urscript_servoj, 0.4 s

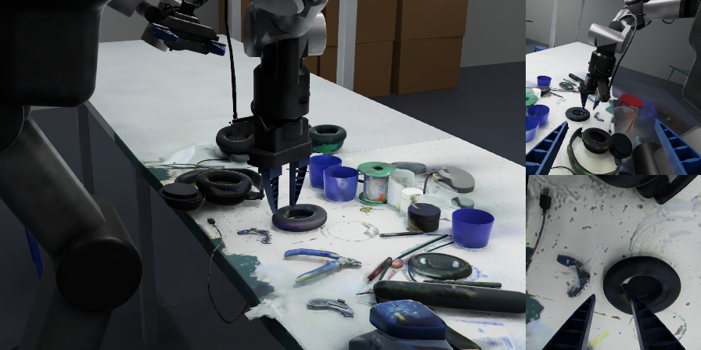R joints -69 -52 92 -103 115 -61 53, 309 -157 48, 1 0 -100, 91 40 1, 39. L joints -16 62 -34 -74 -21 -86 13, 271 183 252, 0 -100 0, -95 0 31, 94. Camera -140 -1176 513, 35 87 -35, 93 -37 0
servoj([-1.2070, -0.9080, 1.6117, -1.8026, 2.0114, -1.0587, 0.9192]) # right
rq_move(157) # right
servoj([-0.2779, 1.0779, -0.6012, -1.2844, -0.3615, -1.5011, 0.2342]) # left
rq_move(17) # left

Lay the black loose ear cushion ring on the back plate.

servoj([-1.1590, -0.8455, 1.6354, -1.6971, 2.0382, -1.0112, 0.8915]) # right
rq_move(161) # right
rq_move(14) # left
